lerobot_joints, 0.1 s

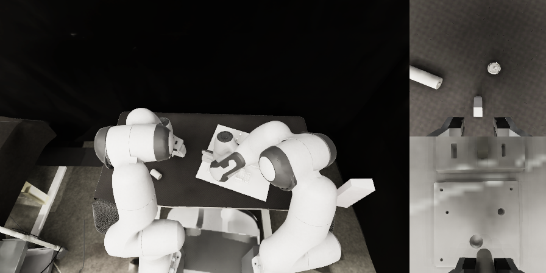R joints 12 23 16 -138 -15 159 103, 421 2 59, -1 1 -100, -28 -96 0, 15. L joints 7 24 -2 -138 3 162 61, 490 290 49, 0 1 -100, -24 -97 -1, 26. Camera -145 49 1152, 57 4 -82, 7 -100 1
{"right_j1.pos": 12.4, "right_j2.pos": 23.2, "right_j3.pos": 15.7, "right_j4.pos": -137.6, "right_j5.pos": -15.1, "right_j6.pos": 158.7, "right_j7.pos": 102.6, "right_grip.pos": 20, "left_j1.pos": 7.2, "left_j2.pos": 23.5, "left_j3.pos": -2.3, "left_j4.pos": -137.8, "left_j5.pos": 3.5, "left_j6.pos": 161.6, "left_j7.pos": 60.9, "left_grip.pos": 34}

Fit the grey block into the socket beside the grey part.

{"right_j1.pos": 13.9, "right_j2.pos": 25.1, "right_j3.pos": 14.1, "right_j4.pos": -136.6, "right_j5.pos": -16.8, "right_j6.pos": 160.0, "right_j7.pos": 104.1, "right_grip.pos": 0, "left_j1.pos": 7.3, "left_j2.pos": 24.1, "left_j3.pos": -2.4, "left_j4.pos": -137.1, "left_j5.pos": 3.3, "left_j6.pos": 161.5, "left_j7.pos": 61.1, "left_grip.pos": 33}
